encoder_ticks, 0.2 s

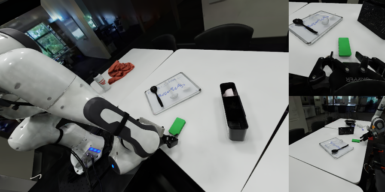R joints -60 30 3 -140 108 137 11, 359 -314 38, 76 9 -64, 10 -99 -2, 88. Camera 217 -627 620, 29 72 -63, 65 -63 -42
1364,2393,2085,457,3278,3606,2176,88

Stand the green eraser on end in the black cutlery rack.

1370,2438,2085,491,3304,3603,2144,88
